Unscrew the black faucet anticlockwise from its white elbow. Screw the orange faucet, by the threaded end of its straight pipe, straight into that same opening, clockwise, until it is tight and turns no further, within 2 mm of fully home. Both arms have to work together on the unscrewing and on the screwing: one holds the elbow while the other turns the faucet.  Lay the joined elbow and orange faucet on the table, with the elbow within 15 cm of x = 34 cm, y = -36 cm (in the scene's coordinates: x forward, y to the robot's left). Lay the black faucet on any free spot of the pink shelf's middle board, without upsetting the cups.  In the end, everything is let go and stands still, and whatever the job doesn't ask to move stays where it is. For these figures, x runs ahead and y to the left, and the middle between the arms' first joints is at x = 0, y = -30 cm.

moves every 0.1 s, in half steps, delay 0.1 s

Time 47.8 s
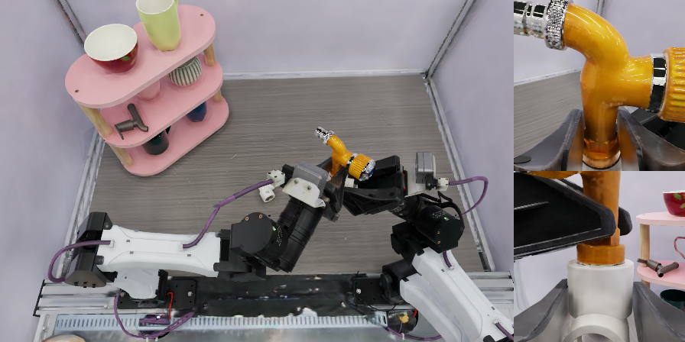C561 R526643327419444517519503598038 L528632331553473581579482442020

R505492506498504504490 L519528498498538501490
R505492506 L521528493498542504490
R504492505 L522530492499546506490
R504492505 L522526489499550506490
R504494505 L521522488499554506490
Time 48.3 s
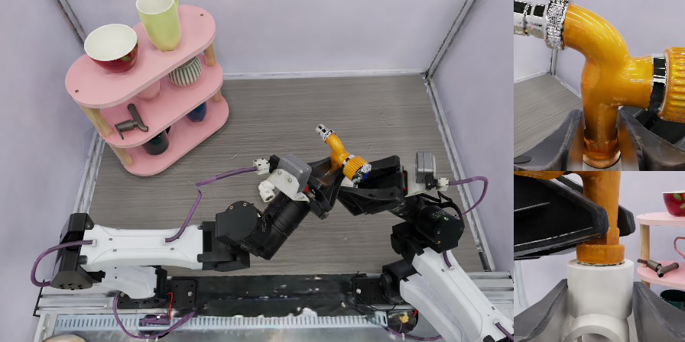C561 R526643327419444517519503598038 L529632331567470568565480427020

R503494503 L520518486500558503490
R503494500 L517512483500560500490
R502496499 L515506480502560499490
R500496497 L511498475503560495490
R499498496 L508496475505560496490
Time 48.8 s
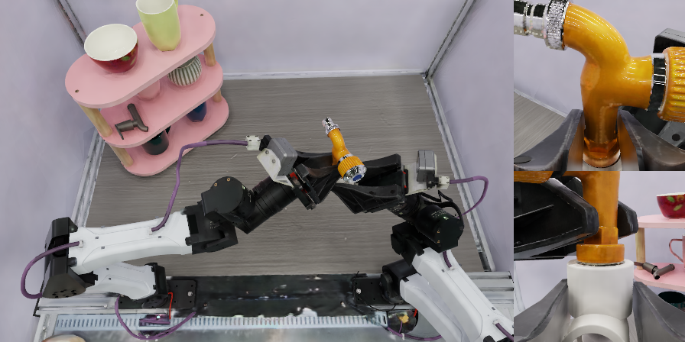C561 R527643328421442520521505598038 L530631332582467546542481411020

R498500494 L505494475505562496490
R498498494 L504494473505562496490
R498500494 L503492472506562495490
R499500496 L501490473508562494490
R498498494 L500488472508562494490
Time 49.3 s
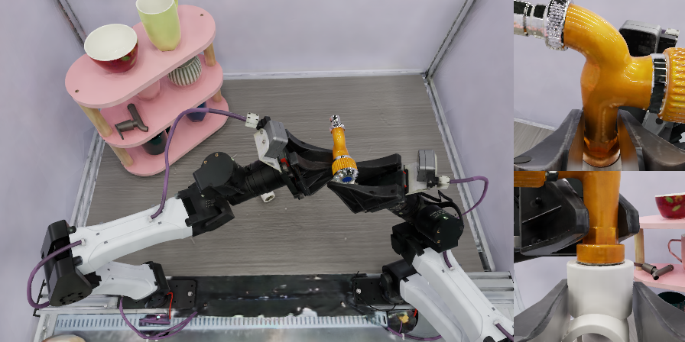C561 R527643328421442520521505598038 L531631331592465519514484402020

R498500494 L498488473508562494490
R498498494 L498488473509562495490
R498498494 L497488474509562495490
R498498494 L495490475509560495490
R498500494 L494490474510556497490
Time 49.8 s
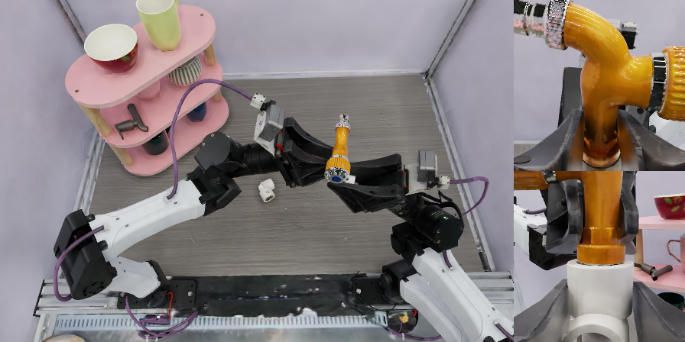C561 R527643329421442520521505598038 L531631330592462490484487402020

R498500494 L491492476510552497490
R498500494 L489492478510550497490
R499502496 L489494480512548498490
R497502497 L490498482508546501490
R497502497 L491504486505544503490
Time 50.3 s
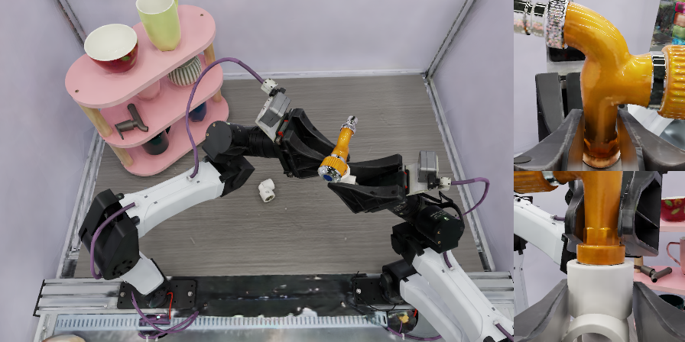C561 R527642328421442520522504598038 L532631329585460465458492409020

R496504495 L495510494501534507490
R497504497 L498516501496522511490
R496506495 L497516500495514512490
R495504494 L497516500496512514490
R496504495 L497516500497510513490
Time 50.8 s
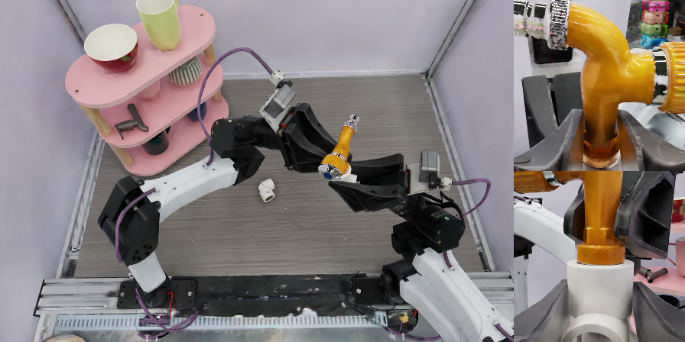C561 R528642329421442521523503597038 L532630329579459455448492415020

R496504495 L499516498497510513490
R496504495 L500516500496510511490
R497502497 L500514500496510511490
R497502497 L500514500496508511490
R497502497 L500512500496506511490
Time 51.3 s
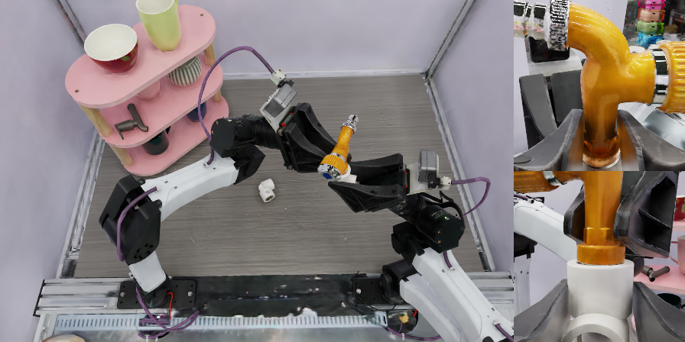C561 R527642329421442520522504597038 L532631329579460453446492416020

R499500496 L500512500496504508490
L502510499495504507490
L503508500497502505490
L504508502
L504506502
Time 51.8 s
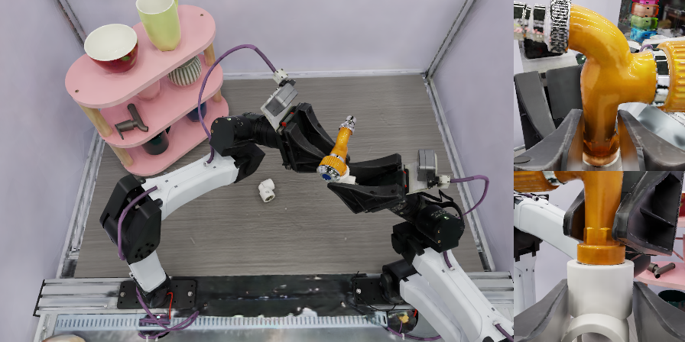C561 R527643328420443520520506598038 L531631329579462452445491417021

R500498500503500500490 L501504502
R500500500500500500490 L500500500500500500490
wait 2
L500500500500500500522
L500500500500500500522
L500500500499500498520
R503504510494504502490 L498484501505494488500
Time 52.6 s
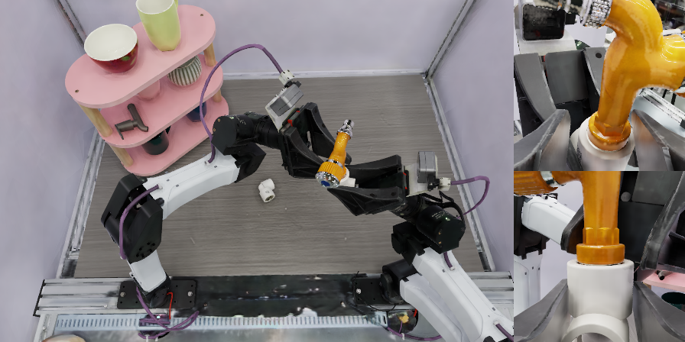C561 R527642326419443516518502598038 L532635328579466450442484420041

R504506515491504502490 L495474504510490481500
R504506515491504502490 L495474504512488480500
R503506516491504502490 L495474504512488480500
R503506513491504502490 L495476504510490481500
R502506512493504501490 L495476504509490482500
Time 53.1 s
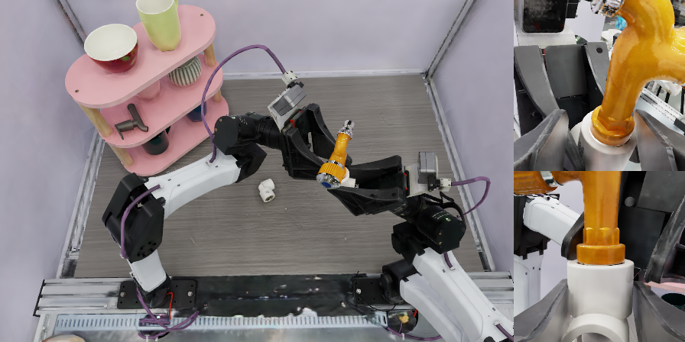C561 R527642326419443516518502598038 L532635328579466449442483420042

R500508510493502501490 L477486516505490488500
R499508508 L459494529504492492500
R516500497 L441490554503486495500
R533490486 L427480578503480497500
R549488478496500495490 L421470593500474500500
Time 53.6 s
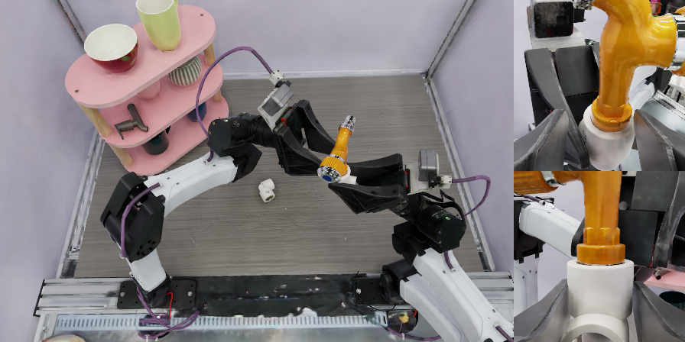C561 R528642328421442521521506598038 L529635334581463455448489415042

R552492472492496491490 L421464586500474500500
R526526512474494480490 L425458572503478500500
R498554551457494470490 L424452568503478500500
R474580588442494465490 L427446565503478500500
R470598621433502462490 L430442560503480500500
